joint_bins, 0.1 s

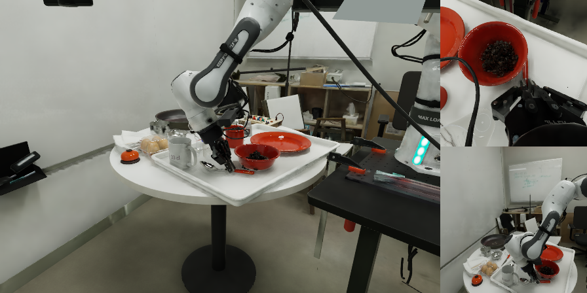R joints 16 56 9 -91 -14 116 7, 494 202 22, -42 -26 -87, -46 89 -5, 13. Camera -42 846 408, 63 -69 -35, -74 -67 0

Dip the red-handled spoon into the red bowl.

125 122 130 125 133 125 136 0
